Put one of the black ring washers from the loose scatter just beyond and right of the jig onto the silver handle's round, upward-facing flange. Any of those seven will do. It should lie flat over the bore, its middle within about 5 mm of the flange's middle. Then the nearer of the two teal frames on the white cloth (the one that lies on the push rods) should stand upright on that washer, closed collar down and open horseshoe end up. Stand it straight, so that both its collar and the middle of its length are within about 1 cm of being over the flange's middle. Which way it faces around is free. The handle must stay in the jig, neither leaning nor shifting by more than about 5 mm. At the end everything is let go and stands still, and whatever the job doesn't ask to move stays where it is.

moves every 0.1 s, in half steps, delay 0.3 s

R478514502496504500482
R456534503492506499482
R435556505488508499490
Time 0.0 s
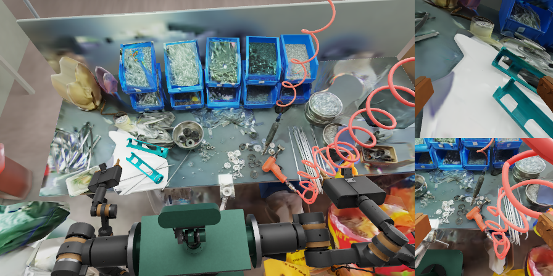C561 R606705329491559580600504509072e674704257 L376791375494539592594470519072e391812250

R417568510484512499500
R410584517480514497500e408322495
R408590523480514499500e369308506
R416596530480516497500
R421602534478516494500
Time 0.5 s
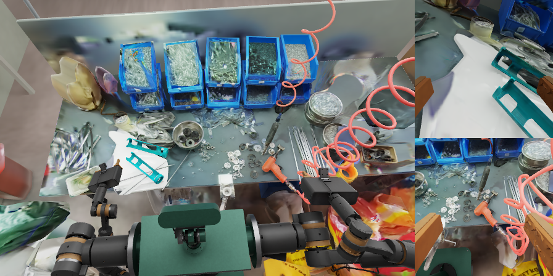C561 R589716332496565576600506500055e663681258 L376791375494539592594470519072e391812250

R427602539478516494500
R430602545480516495500e247398579
R434600549482516495500e255444590
R438602554482516495500
R444592548482514497500
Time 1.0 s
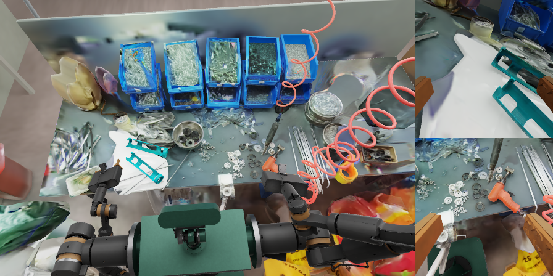C561 R564741343505577564599506486055e615637270 L376791375494539592594470519072e391812250

R451580540484512497500
R464560527488510497500
R475544518492508499500
R487524507
R502508498
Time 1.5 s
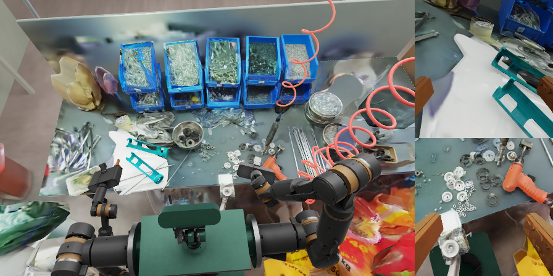C561 R548763356514585551596501473055e570634295 L376791375494539592594470519072e391812250

R504504498
R504504498
R504502496
R502502496
hold
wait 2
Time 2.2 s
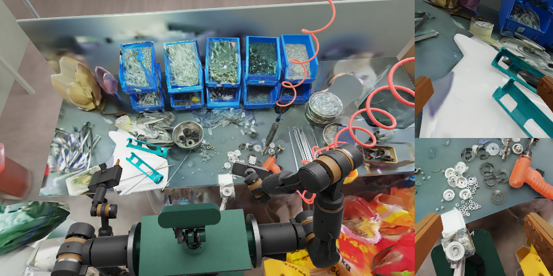C561 R545767358514586549596500471055e564637302 L376791375494539592594470519072e391812250

R500508504498500500500e497504508
R497530518490496501500e491514533
R496558532482492505500e485526565
R503586542475490506500e481542591
R515604545471486506500e478560605
R525620542470482504500e478576613
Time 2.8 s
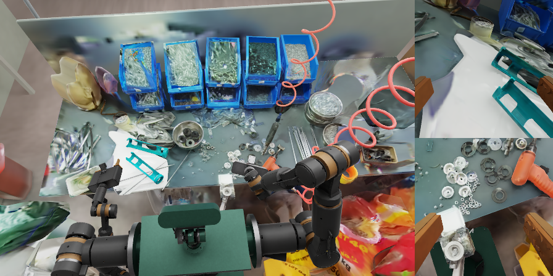C561 R545772360512589544596500473055e563639308 L376791375494539592594470519072e391812250

R540624531470478502500e478588609
R551624518468476502500e480594601
R554616504470476502500e474596584
R550598496476478500500e485588569
R541574487480482501500e492568550
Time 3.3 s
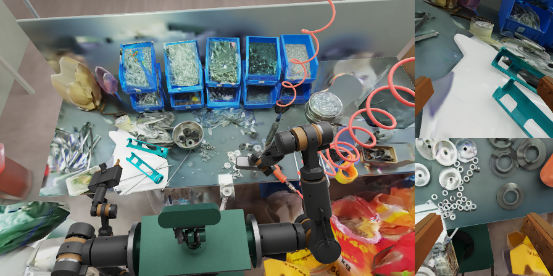C561 R550802370502598519600500492055e558656334 L376791375494539592594470519072e391812250

R527540492488490499500e494540526
R512516495e497516510
hold
hold
hold
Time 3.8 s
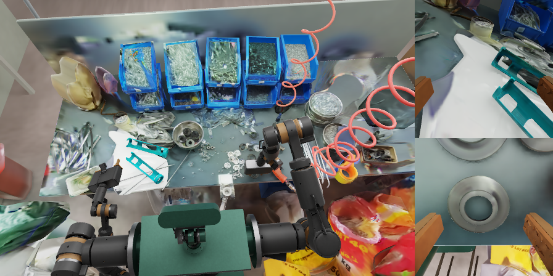C561 R561821369500600501600500507055e554674349 L376791375494539592594470519072e391812250

hold
R498500502
R498502502
R498504502
R498502502
R498502502
R496504504
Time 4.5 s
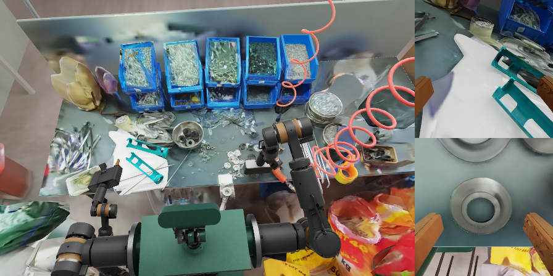C561 R560821369500600501600500507055e554675349 L376791375494539592594470519072e391812250

R498504502
R498502502
R498502502
R498504502
R500504500
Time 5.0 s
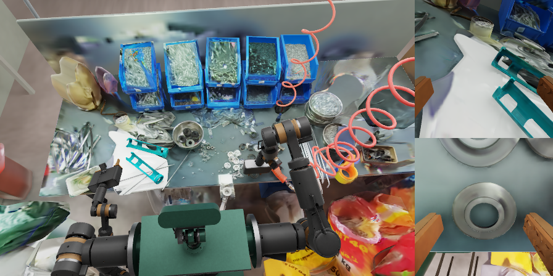C561 R559822370500600501600500507055e553675349 L376791375494539592594470519072e391812250

R500504500
R500504500
R500504500
hold
R498504500
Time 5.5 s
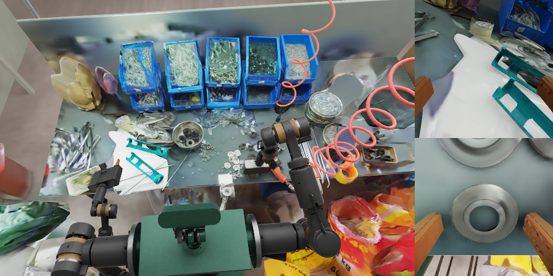C561 R559823370500600500600499507055e553676349 L376791375494539592594470519072e391812250

R500504500
hold
R500502500500500502486
R500502500500500502486
R498500500500500500494
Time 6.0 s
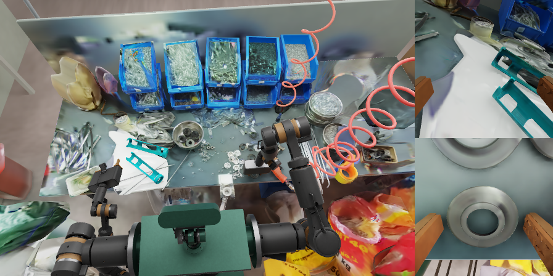C561 R560824370501600501600499507055e554677350 L376791375494539592594470519072e391812250

R500500500500500500495
R500500500500500500495
R500500500500500500495
R500500500500500500505
hold
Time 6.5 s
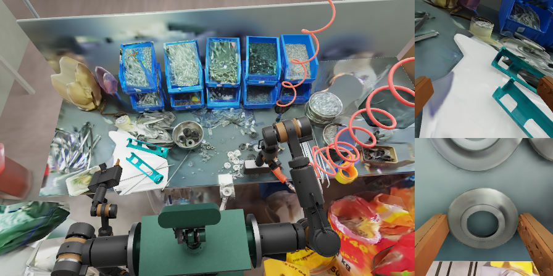C561 R560824370500600501600500507046e554676350 L376791375494539592594470519072e391812250

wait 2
R500488500
R500474500
R498446502
R498422500
R473414482
R447416464
R422446450
R406476439
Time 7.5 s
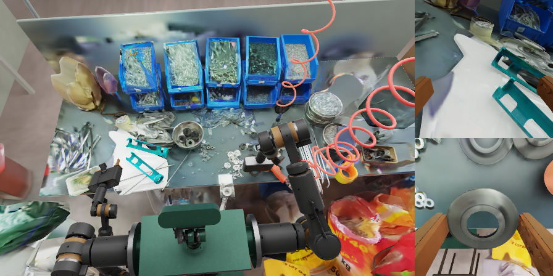C561 R558811369500600500600500506046e547669340 L376791375494539592594470519072e391812250

R403488431
R405490433
R416502440
R428514448
R456528467
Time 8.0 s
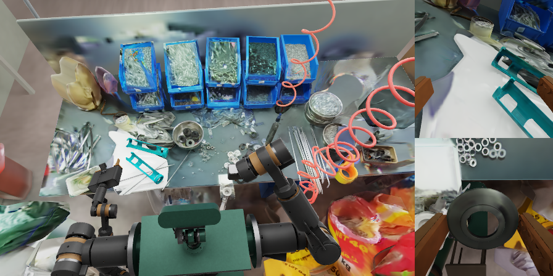C561 R538801355500600501600500506046e531662317 L376791375494539592594470519072e391812250

R483536487
R494522494
R498506496
hold
hold
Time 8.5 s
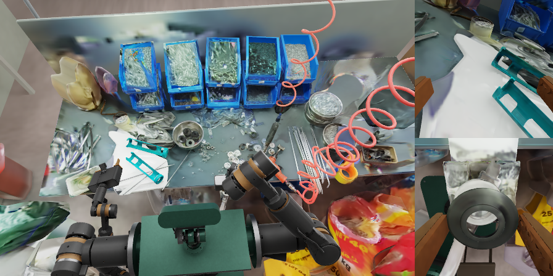C561 R522806343500600501600500507046e521666306 L376791375494539592594470519072e391812250

R498506502
R496512504
R496520502
R496526502
R498522500
R500516498
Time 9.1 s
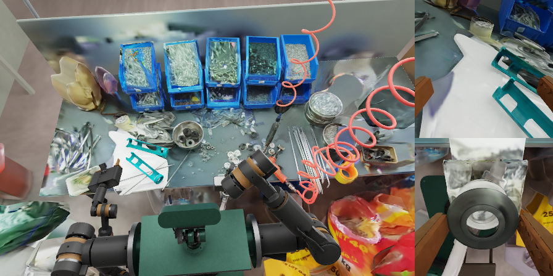C561 R521809343500600500600500507046e520667308 L376791375494539592594470519072e391812250

R500508498
hold
hold
hold
R500500500500500500514
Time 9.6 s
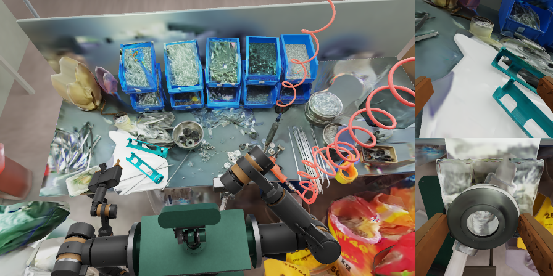C561 R521813343500600500600500507046e520670311 L376791375494539592594470519072e391812250

R500500500500500500513
R500500500500500500506
hold
hold
hold
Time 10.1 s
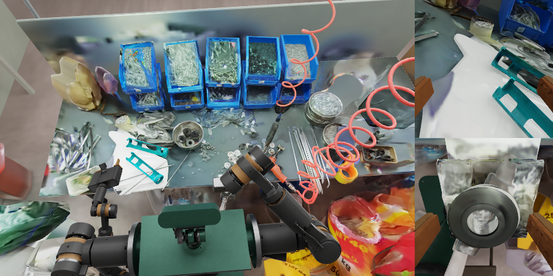C561 R521813343500600500600500507059e520669311 L376791375494539592594470519072e391812250

R500484500
R500468500
R518442503
R534422503502500500500
R566432505508502501500
R598452503512502501500
R608462498512502501500
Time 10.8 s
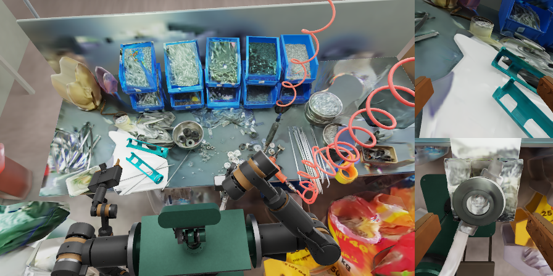C561 R522806343500600500600500508058e521666306 L376791375494539592594470519072e391812250

R611470496510502501500
R598474497508502501500
R587478496508502501500
R562484497506502502500
R544488499
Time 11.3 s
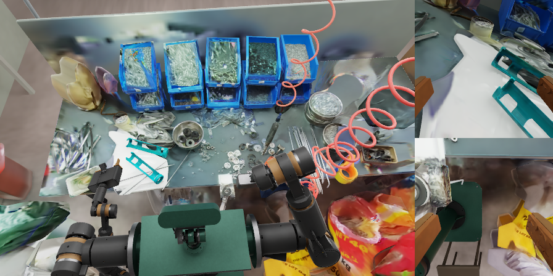C561 R550792344500599510600499508058e540650307 L376791375494539592594470519072e391812250

R524494502
R506500500e492502495
hold
hold
hold
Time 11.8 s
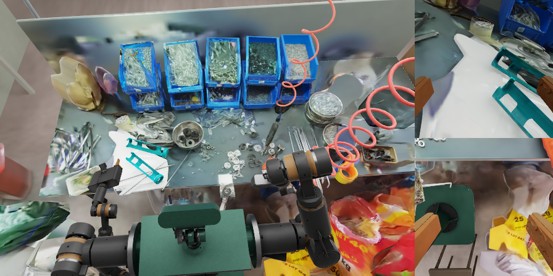C561 R563789344500599514600499507058e547646308 L376791375494539592594470519072e391812250

hold
L512500499488498495493
L524500500479494490493
L542494503469490484500
L554492504459488481500
L564488507453488478500
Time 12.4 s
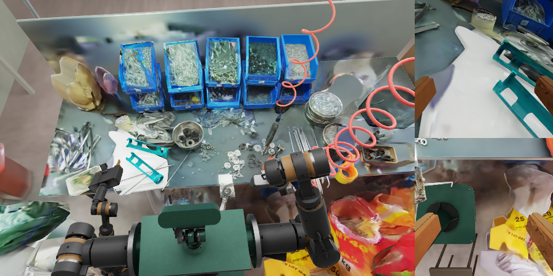C561 R562789343499599513600500507058e546647308 L377792374494544589593470521068e392813253

L568484507450486476500
L566484509452486476500
L566486507450486474500
L564496505448484476500
L564502503448484476500
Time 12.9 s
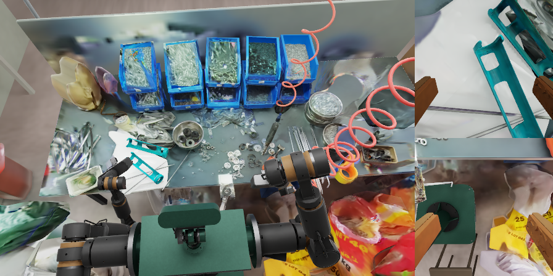C561 R562789343499599513600500507058e546647308 L392793373497581558582469548066e411803299

L560514502448486476500
L554526502448486476500
L542534499451488478500
L530538498457488481500
L520528499467492485500
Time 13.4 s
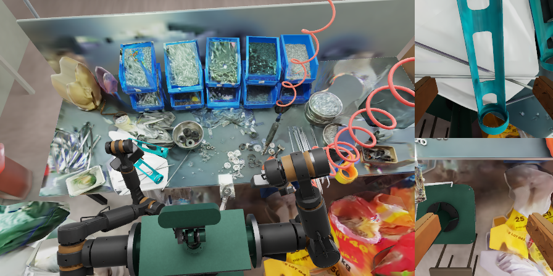C561 R562789343499599513600500507058e546647308 L407794373511598516568481571066e424784320

L510520499477494492500
L504510498490496497500e506486506
Le508492503
hold
hold
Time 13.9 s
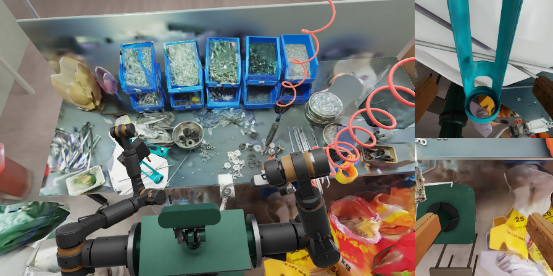C561 R562789343499599513600500507058e546647308 L416803372526595482559498581066e427775327

hold
L502508500500502498500
L502518500500504496500
L502528500500506494500
L502536498501506492500
L502538498
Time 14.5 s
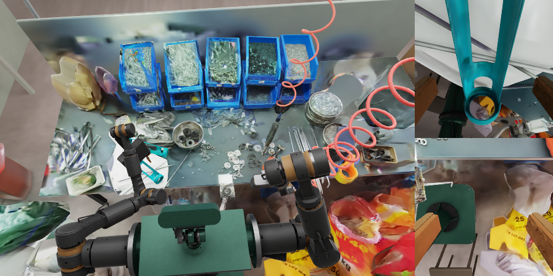C561 R562789343499599513600500507058e546647308 L416803372527595482559498581066e427775327

L500534498
L500524498
L500516498
L500508498500500500477
L500502498500500500477
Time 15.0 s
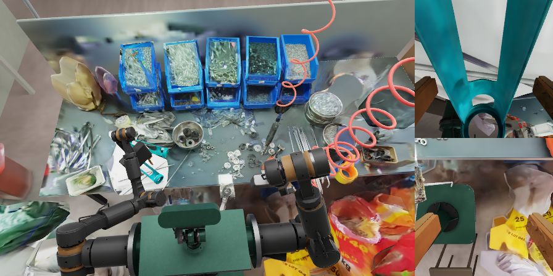C561 R562789343499599513600500507058e546647308 L416813373531593481562495578066e426778324

L500500500500502500486
L500500500500500500491
L500500500500500500491
L500500500500500500492
hold
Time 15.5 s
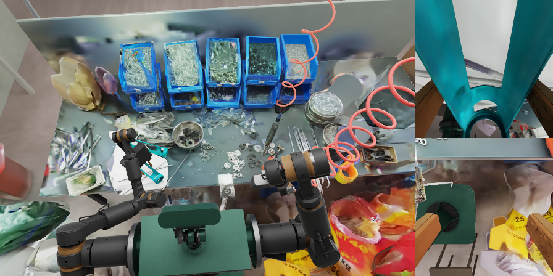C561 R562789343499599513600500507058e546647308 L416814372531593481562495578052e426779323

hold
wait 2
L500482500
L500466500
L502446504512510499490
L504428506524520496490
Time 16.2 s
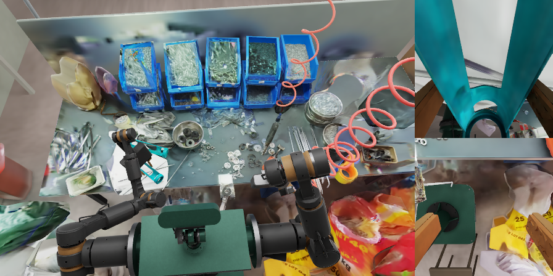C561 R562789343499599513600500507058e546647308 L416814372531593481562496578052e426779323

L509418509536530495490
L515416511545538493490
L523416510547540493490
L528416506549540494490
L548430500549540494490
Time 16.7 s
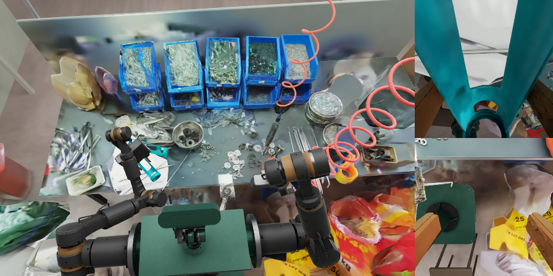C561 R562789343499599513600500507058e546647308 L418797373531595495575478563052e428776325

L569444493549540492490
L579466484547542491490e547514455
L586474478547542493490e544524443
L586486474545540493490
L588494475547542491490
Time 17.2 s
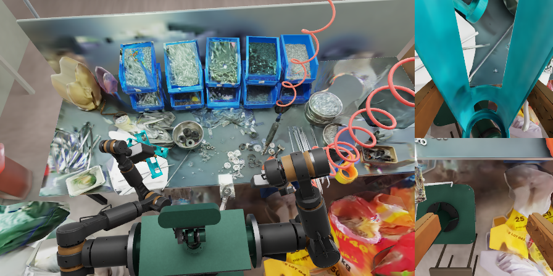C561 R562789343499599513600500507058e546647308 L430777373541588524588455513052e433776322

L588498473545540491490
L589504469545540493490
L586506470545542493490e470566424
L588504471547542493490e460564425
L582506470544540495490
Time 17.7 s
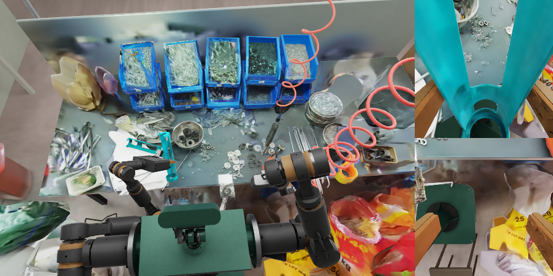C561 R562789343499599513600500507058e546647308 L455773368561568541579456457052e439787304

L587506468544542495490
L584508470544540495490
L584506470547540493490
L595508467528526496490
L607508466512514499490
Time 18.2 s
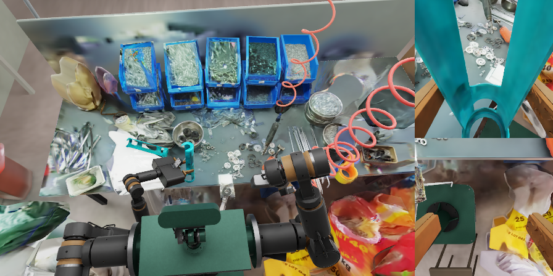C561 R562789343499599513600500507058e546647308 L479772361581544539550483415052e431800286

L617508461506508500490
L621510459
L599532459
L582546456
L549548466e508498440
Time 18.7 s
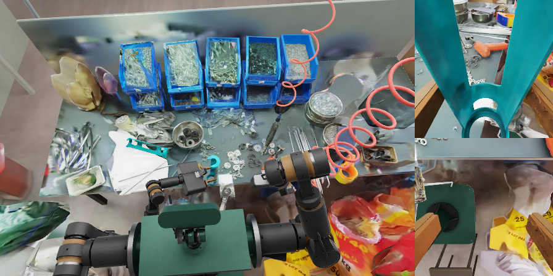C561 R562789343499599513600500507058e546647308 L507773352588535532534501406052e430803275

L526540474e508496446
L509522487
L502506496
hold
hold
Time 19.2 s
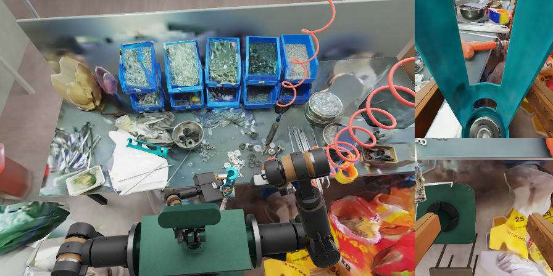C561 R562789343499599513600500507058e546647308 L523783343588535531533500406052e434802263

L500510504
L497522508
L498520506
L500516502e511492481
L500508500e515490481
hold
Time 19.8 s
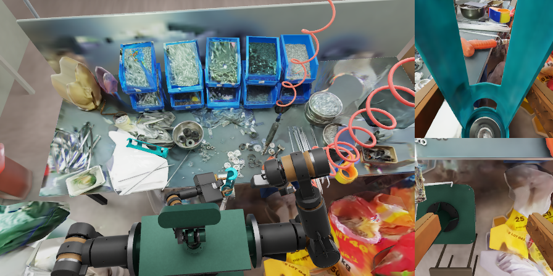C561 R562789343499599513600500507058e546647308 L523786344588535532534500406052e433803262

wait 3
L502502500
L502502498
hold
L502502498e515490483
L502504498e520486479
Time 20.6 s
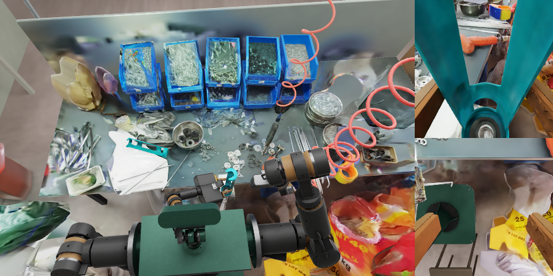C561 R562789343499599513600500507058e546647308 L523788344588535531534500406052e435802259

L500504500
L500504500
L500504500
L500504500e513490487
L500504500e517488483
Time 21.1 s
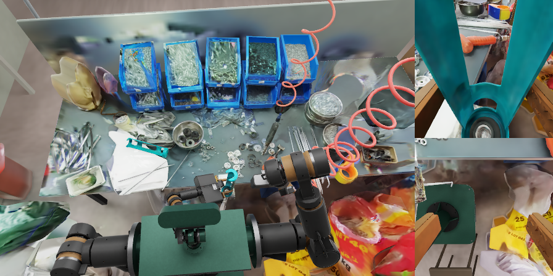C561 R562789343499599513600500507058e546647308 L523789344588535531534500406052e437800257

L502504500
L502504500
L500504500
L500504500
L500500500
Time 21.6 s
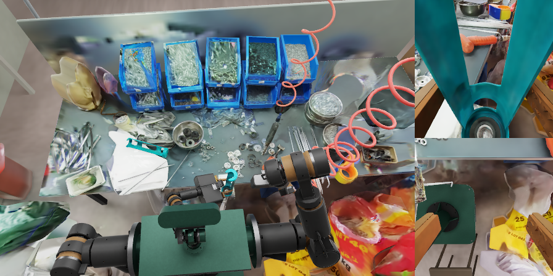C561 R562789343499599513600500507058e546647308 L523789344588535532534500406052e439799255

hold
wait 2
L500502500500500500521
L500502500500500500521
L500500500500500500514
hold
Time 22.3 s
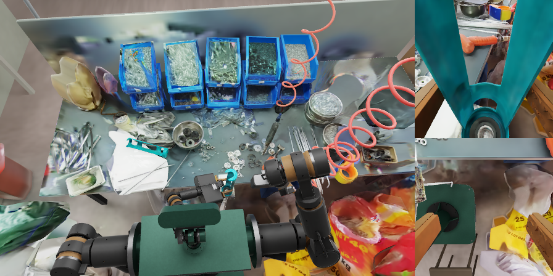C561 R562789343499599513600500507058e546647308 L523789344588535532534500406055e439799255

hold
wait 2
L490496497
L479492492
L455482485
L436474477
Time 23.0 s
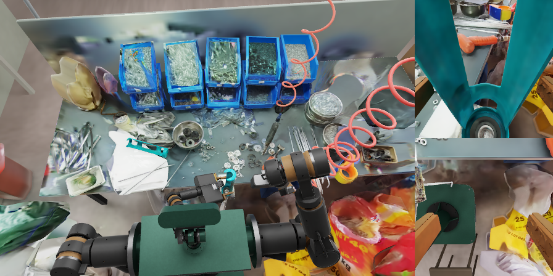C561 R562789343499599513600500507058e546647308 L523789344588535532534500406071e439799255

L430472475e492502479
L430470475e495500482
L445476482
L461484487
L480492495
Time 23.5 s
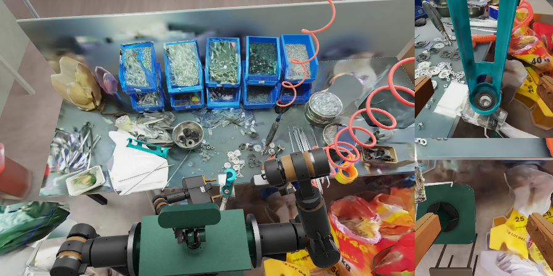C561 R562789343499599513600500507058e546647308 L508783339588535532534500406071e436800252

L496498500
hold
hold
hold
hold
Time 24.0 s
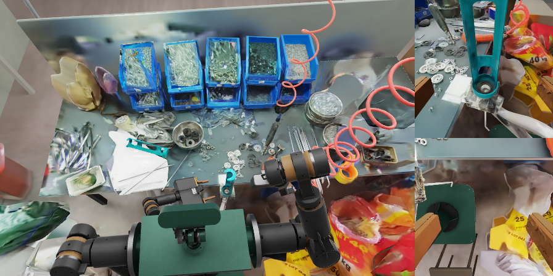C561 R563789343499599513600500507058e546647308 L501781337588534532534500406071e435801250

hold
hold
hold
hold
hold
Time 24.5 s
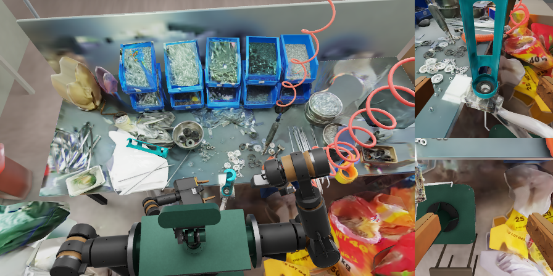C561 R563789343499599513600500507058e546647308 L501781337588534532534500406071e435801250

hold
hold
hold
hold
hold
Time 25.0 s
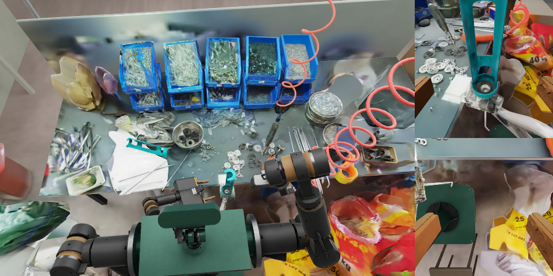C561 R563789343499599513600500507058e546647308 L501781337588534532534500406071e435801250

done
